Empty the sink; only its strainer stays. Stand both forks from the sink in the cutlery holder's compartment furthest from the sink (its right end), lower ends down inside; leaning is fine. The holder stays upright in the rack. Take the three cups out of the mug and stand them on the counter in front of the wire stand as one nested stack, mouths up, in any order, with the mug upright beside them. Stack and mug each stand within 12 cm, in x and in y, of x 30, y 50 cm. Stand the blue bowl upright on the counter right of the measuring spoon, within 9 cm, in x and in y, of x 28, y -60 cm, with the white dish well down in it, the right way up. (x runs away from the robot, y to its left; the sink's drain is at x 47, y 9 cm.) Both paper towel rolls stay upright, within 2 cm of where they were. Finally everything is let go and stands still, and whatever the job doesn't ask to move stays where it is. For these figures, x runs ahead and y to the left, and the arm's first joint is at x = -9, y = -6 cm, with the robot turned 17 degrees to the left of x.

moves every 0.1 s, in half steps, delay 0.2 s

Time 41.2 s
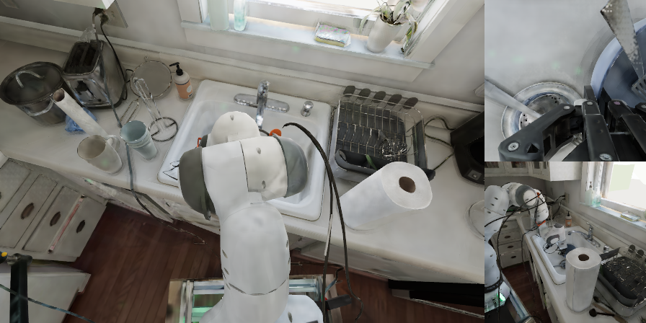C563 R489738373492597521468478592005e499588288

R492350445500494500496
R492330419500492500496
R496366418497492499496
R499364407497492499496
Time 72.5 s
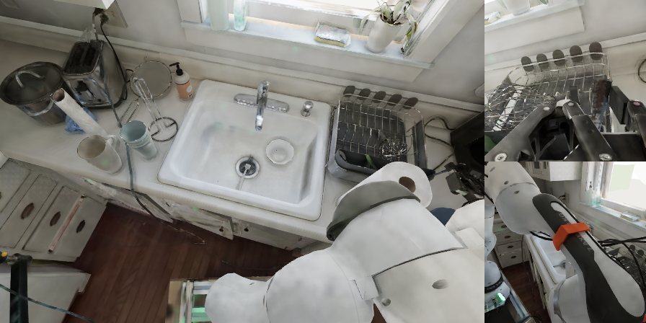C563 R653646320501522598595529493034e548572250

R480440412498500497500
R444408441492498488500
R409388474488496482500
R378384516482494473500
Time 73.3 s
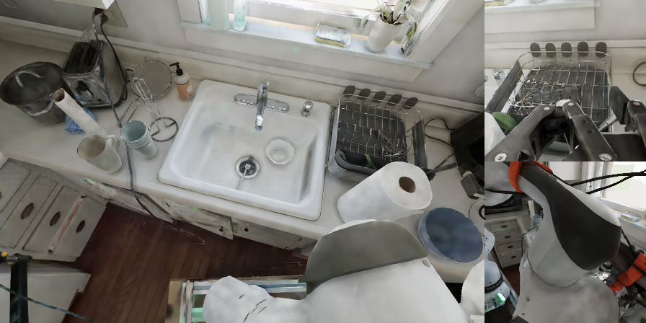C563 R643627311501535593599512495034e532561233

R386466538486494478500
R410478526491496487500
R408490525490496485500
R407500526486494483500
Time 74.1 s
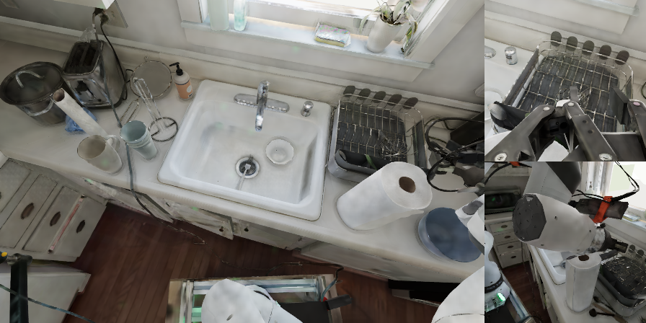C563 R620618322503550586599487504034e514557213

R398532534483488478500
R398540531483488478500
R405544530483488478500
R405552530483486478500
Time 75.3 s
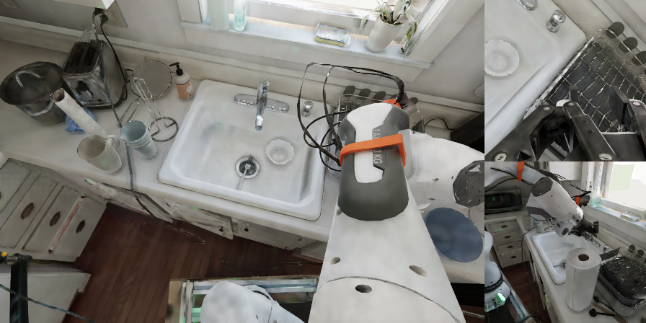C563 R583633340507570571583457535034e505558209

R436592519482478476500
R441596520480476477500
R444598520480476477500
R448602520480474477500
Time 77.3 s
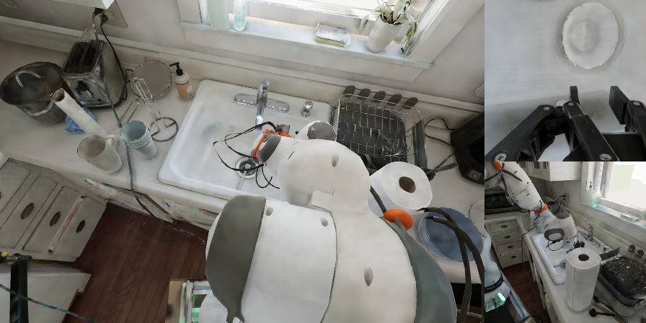C563 R550695356504593535519464592034e517562252

R489608531481466493500
R493582522485474496500
R495576518486476497500
R497568514487478499500
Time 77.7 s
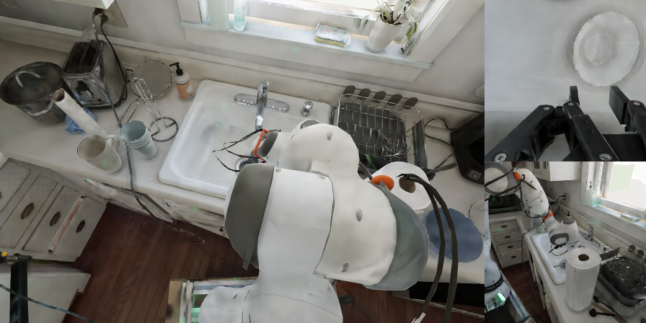C563 R548708360502596529504471596034e521568264

R496562512487480499500
R496558508487482499500
R494550506488484501500
R495544503490486499500
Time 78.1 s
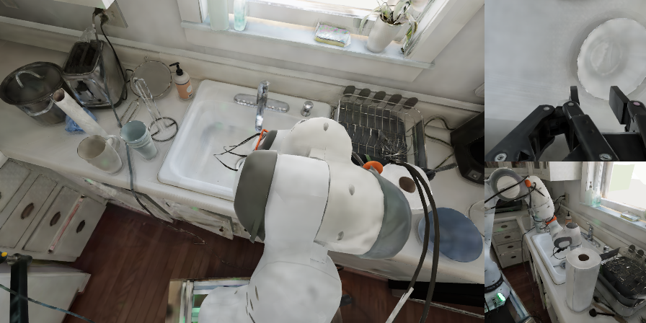C563 R547716363501597525495475597034e523573271

R497538502490488499500
R497534499493490500500
R496534498493490500500
R496532498493490500500
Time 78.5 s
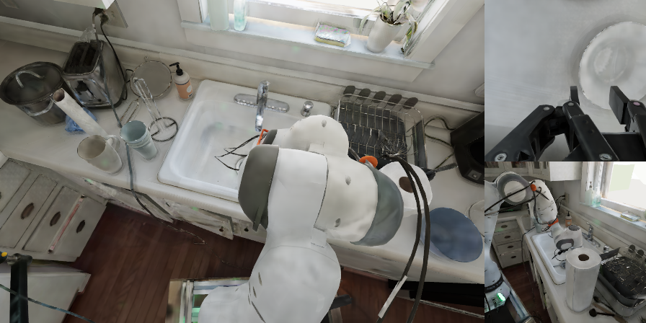C563 R547721364500597522491478597034e524576275

R496532498493490500500
R496526498493492500500
R497522495493494500500
R496516493494494499500
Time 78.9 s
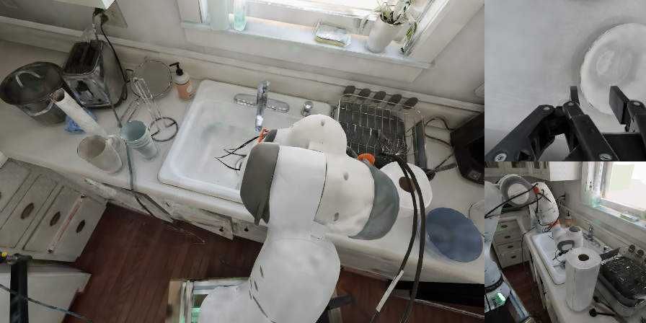C563 R547724365500598521489479597034e525578277

R494512492494494499500
R496512491494494499500
R496510491496494501500
R497510492496496501500
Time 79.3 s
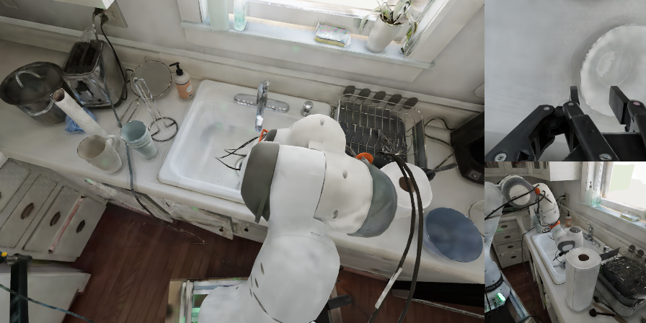C563 R547725365500598521488479597034e525579278

R499508496
R499504498
hold
hold
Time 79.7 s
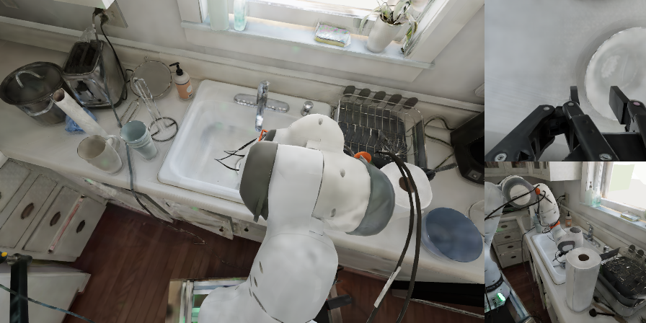C563 R547726364499598519486481597034e525579278

hold
hold
hold
R495518503504514502500
R490536507508528502500
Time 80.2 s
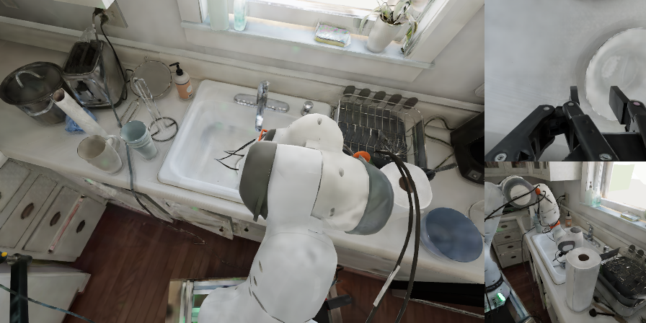C563 R547727364499598519486481597034e524580279

R491556511507526500500
R493574519508522497500
R499572520506514498500
R504566524506512498500
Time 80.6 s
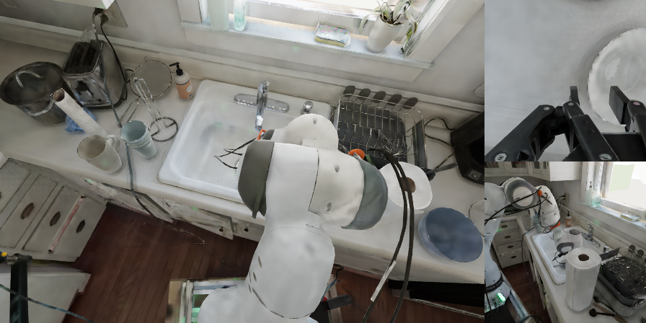C563 R545731364499598520494480598034e524582281

R508550523506510498500
R506536523506508498500
R504524521506508498500
R502518518506508498500
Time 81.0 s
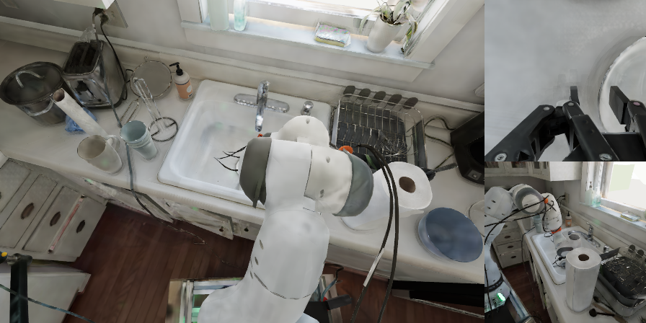C563 R545740365500598519496481598034e524589287

R501510516506508498500
R502506513506508498500
R501502512506508498500
R499500510506506498500
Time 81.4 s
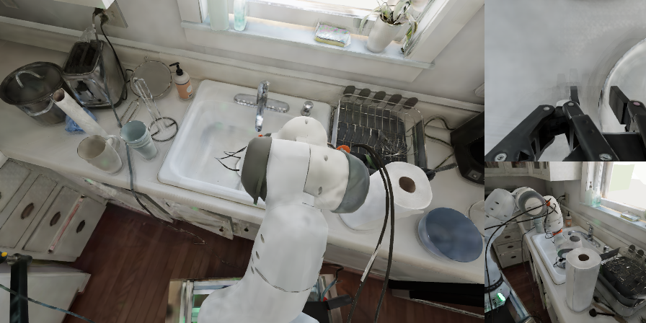C563 R545743366500598519496481598034e525591289

R501500509506506498500
R501500509506506498500
R499500506504506499466
R497500502503504501466
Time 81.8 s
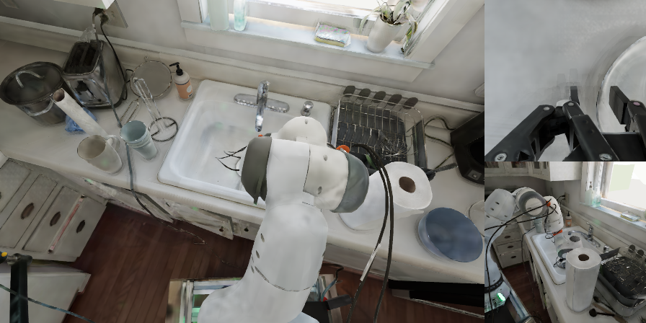C563 R546743367501598520497480598034e525592289

R496500501503502501469
R497498499501500502478
R497502495500500500487
R498504489498500501487
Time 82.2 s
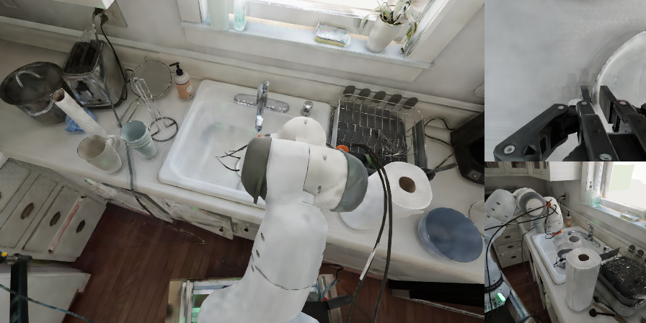C563 R546743369502597523499477597013e525592289

R498504489498498501487
R499504491
R499504491
R499504491
R499504491
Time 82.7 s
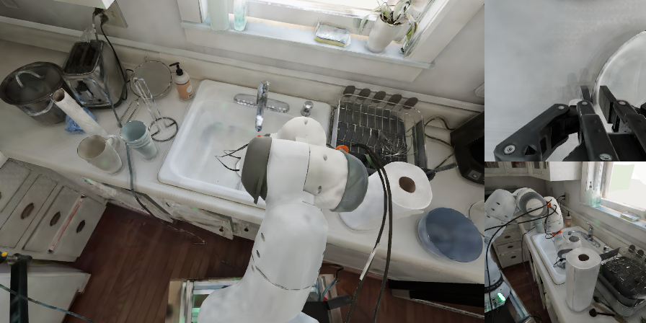C563 R545743369502597523500477597013e525592289

R499490491
R499474491
R499446488
R501418487500500500490
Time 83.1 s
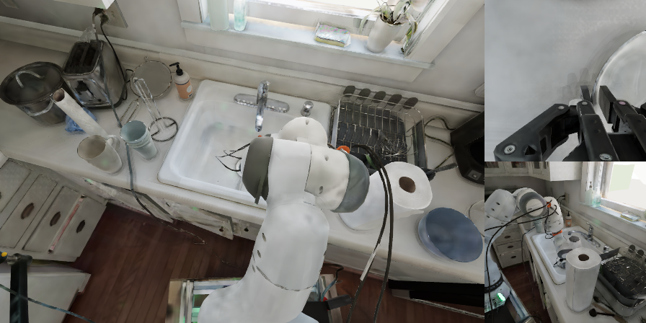C563 R546743369501597523499477597013e525592289

R506376479504504499490
R508346468507506500491
R512326456510510501494
R511358462508510502500
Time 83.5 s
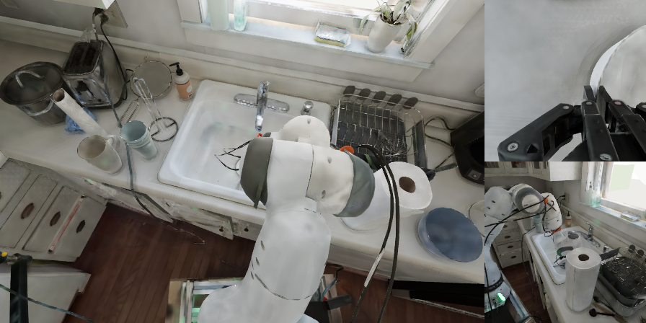C563 R546735369502597526499474597005e524586285

R512348463511510502500
R514338464514512503500
R519322463517512503496
R514354471514510503496
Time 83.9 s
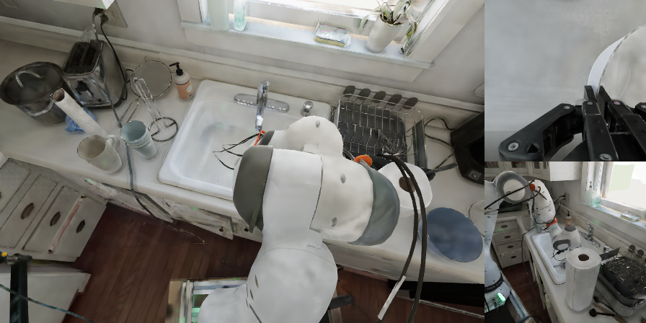C563 R548717364504595530502470595004e522574272

R517346467514508503496
R520342465515508504496
R532328465515510504496
R524360472512508504496
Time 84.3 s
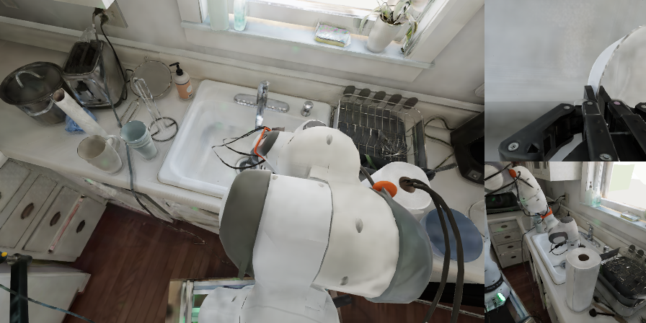C563 R551699360505593535507465593004e519565258

R531352470514508503496
R537348468514508503496
R549336465514510503496
R539366472511508502496
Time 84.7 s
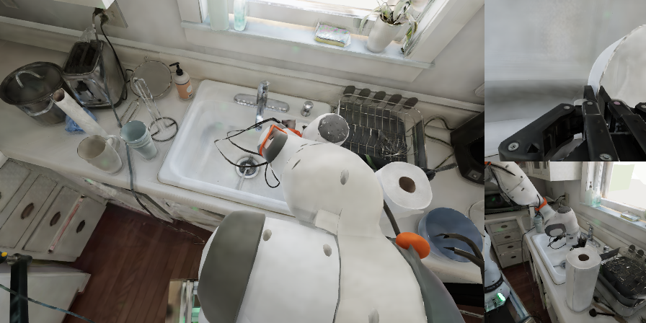C563 R556682356506592540511460591004e515559243

R523404480508504502496
R503442491505502504496
R494466499
R495474503
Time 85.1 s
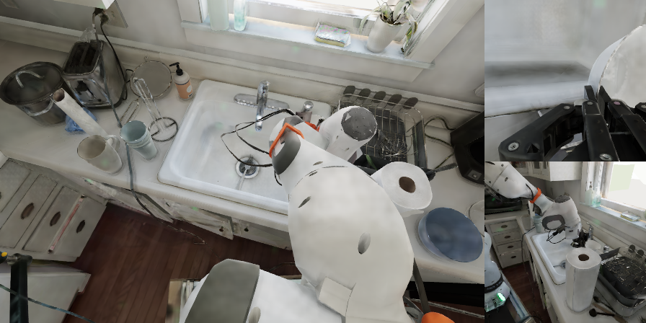C563 R562667352507590543514456589004e512557232

R499472506
R499470506
R497472507
R496480508
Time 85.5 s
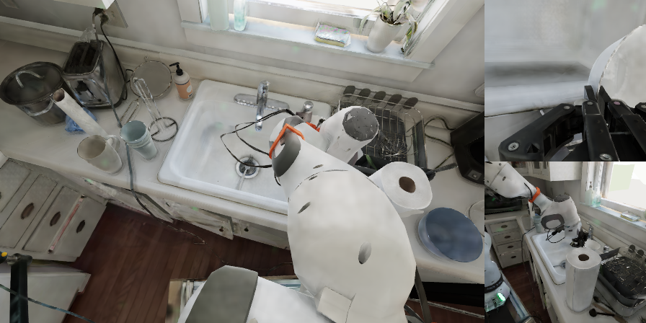C563 R562666351507590543514457589004e512557230

R496488508
R497498507
R499504506
R501506504
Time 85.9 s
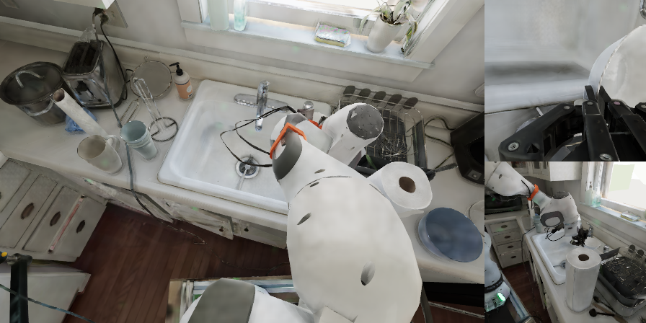C563 R562663351506589544514455588004e511557228

R501506504
R501506504
R502506503
R502504503
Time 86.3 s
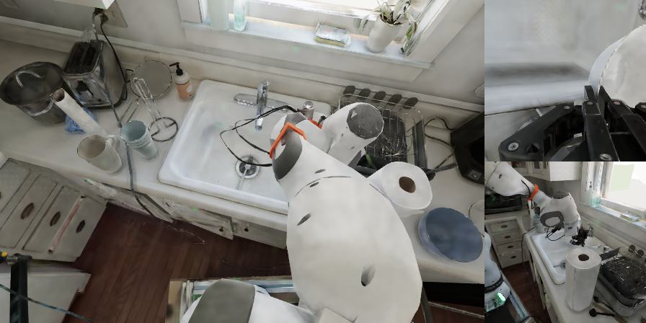C563 R561662352506589544515455588004e511557228

R503504505
R503502505
R502500503
hold
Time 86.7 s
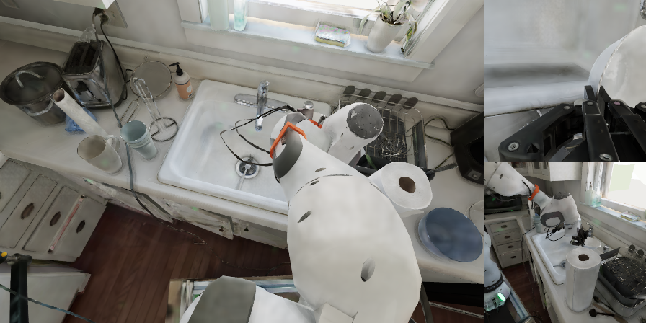C563 R561663352506590544515456588004e511557229

hold
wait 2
R519478497501502497496
R537456495501504497496
R568424486501508497496
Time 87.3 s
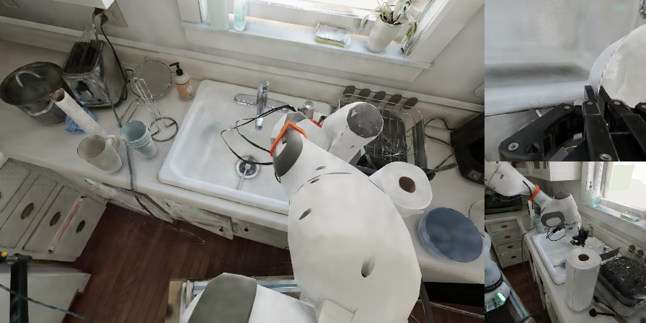C563 R562663352506590544515456588004e511557229

R592400475499510498496
R609384461497512499496
R616378454497512499496
R619386445496512498496
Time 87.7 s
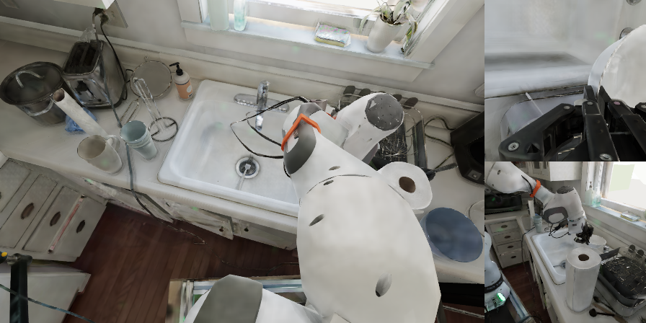C563 R570654353507589545518454587004e512557227

R619394440496510498496
R607418441496508498496
R594436442495506496496
R585450444493504497496
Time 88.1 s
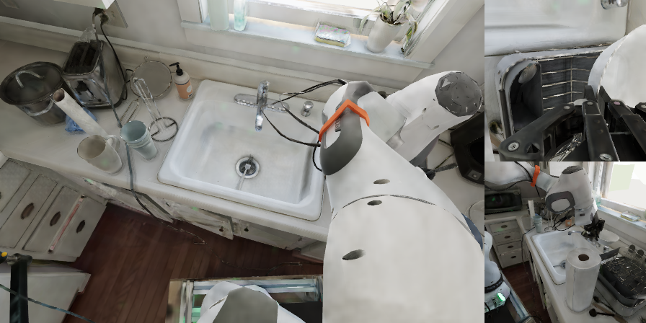C563 R588637347510588546525453585004e512556223

R561468455493502497496
R561474450493500497496
R567478446493500497496
R576480437493502497496
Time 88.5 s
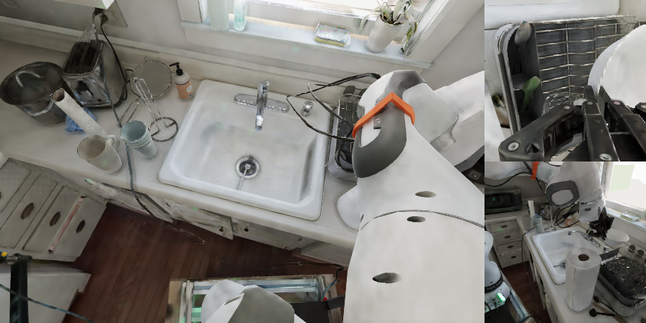C563 R600629340512588546530453583004e513556222

R567484446493502497496
R568490443493502497496
R568496440493500497496
R573498432493500497496
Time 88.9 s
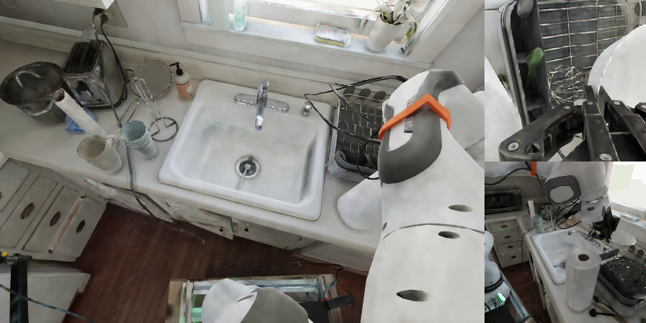C563 R609625333513588545532453582004e514557222

R562500442494500499496
R563504439494500499496
R562508437496502501496
R567512431
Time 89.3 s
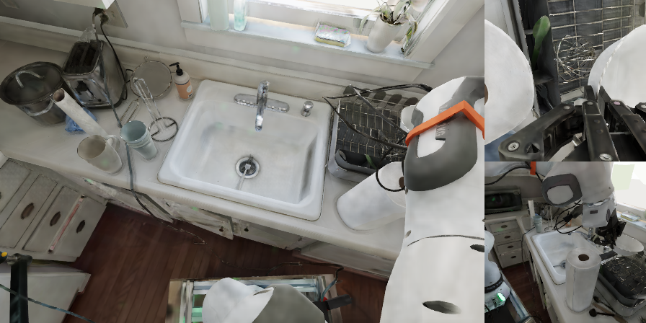C563 R618624325515589544534454582004e515557222

R555510442
R554516437496500501496
R553520436
R557524431496502501496
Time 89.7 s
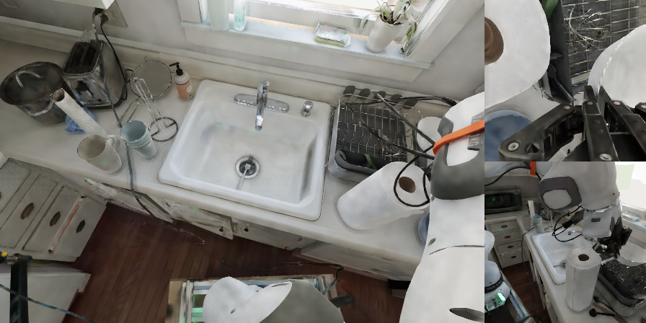C563 R627626316516589543536454581004e517557222

R548522442
R547528437
R549532436497500502496
R553540429
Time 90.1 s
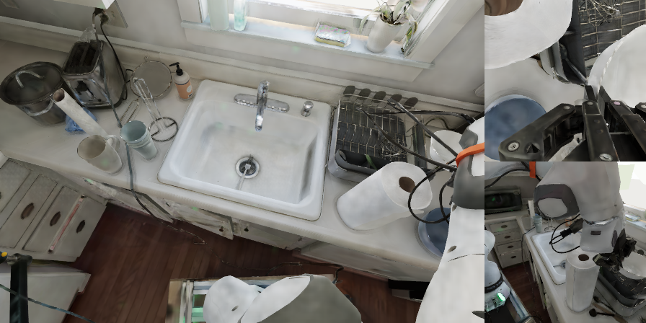C563 R634629307517589542539455581004e518557223

R544534440496500501496
R544540440
R542544441496500501496
R548552435496500501496
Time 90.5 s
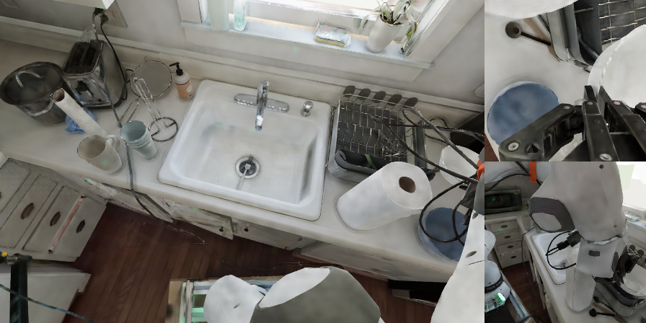C563 R641634298517590540541456580004e521557224

R542544444
R543550442497502499496
R544554444496502498496
R548562439
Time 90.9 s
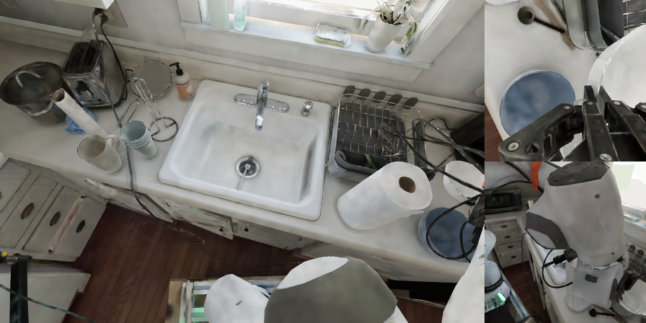C563 R646641290516591539542458580004e524558226

R542554448496500498496
R542560448494500499496
R544564447493502497496
R546572443493502497496
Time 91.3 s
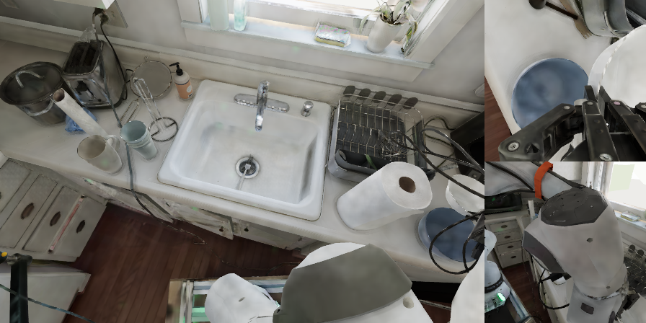C563 R650648283516591538544459580004e528559229

R541562449495500496496
R539566450495500496496
R541570449495500496496
R541578446493502497496
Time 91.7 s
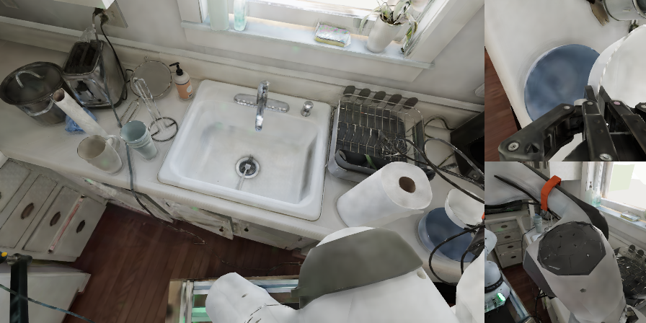C563 R654658276516592536546461580004e532560233

R536566452
R531574460
R527574468
R523574473
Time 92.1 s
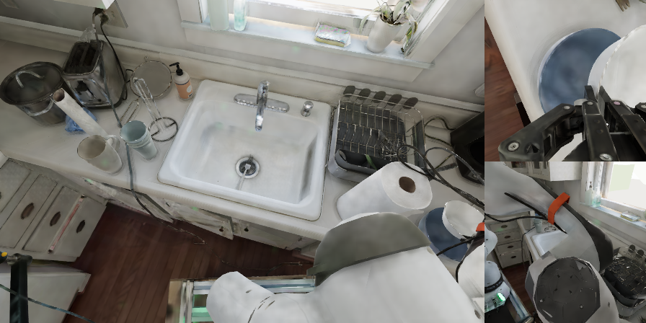C563 R658668271516593534547463580004e537563237

R519558475
R517552482
R513542487
R512538489
